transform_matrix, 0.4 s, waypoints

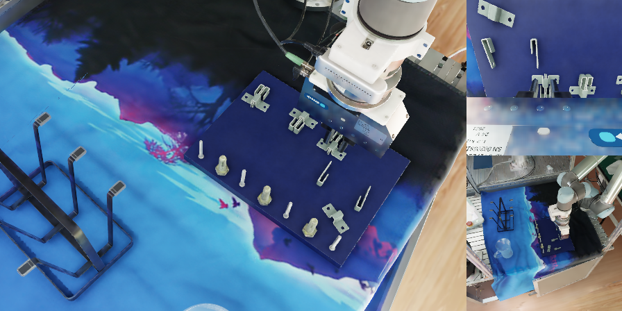R 266 260 52, 0 -1 -100, 11 -99 1, 19. Camera 704 390 725, -39 -30 -87, -68 73 5
matrix: 0.994 0.109 -0.001 0.266 0.109 -0.994 -0.006 0.260 -0.002 0.006 -1.000 0.052; gripper: 0.019

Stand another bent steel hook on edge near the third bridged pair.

matrix: 0.990 0.140 0.007 0.317 0.140 -0.990 0.001 0.281 0.007 0.000 -1.000 0.051; gripper: 0.020
